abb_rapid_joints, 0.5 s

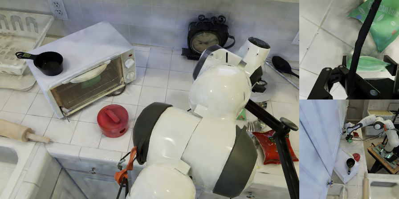R joints -50 39 -5 -85 9 116 -151, 413 -534 16, -1 16 -99, -100 -7 0, 76. Camera 18 -66 840, 55 -23 -80, -38 -92 0
MoveAbsJ [-50.0,38.9,-4.9,-85.2,8.9,115.8,-151.3], vmax, fine, tool0;
g_MoveTo 76.2;

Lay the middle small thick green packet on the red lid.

MoveAbsJ [-49.8,37.6,-4.8,-87.8,8.2,118.4,-150.2], vmax, fine, tool0;
g_MoveTo 21.1;
